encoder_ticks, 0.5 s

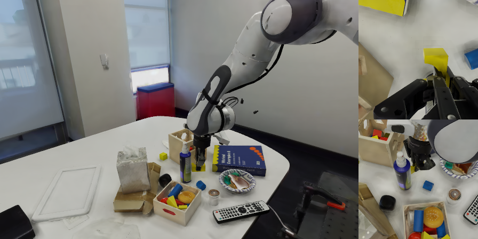R joints -17 55 2 -100 5 159 -64, 631 -160 63, 9 5 -99, -67 75 -3, 9. Camera 155 523 610, 60 -71 -36, -77 -64 -3
1850,2671,2075,909,2110,3856,1318,9

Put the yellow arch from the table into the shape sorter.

1826,2486,2078,832,2117,3726,1320,0
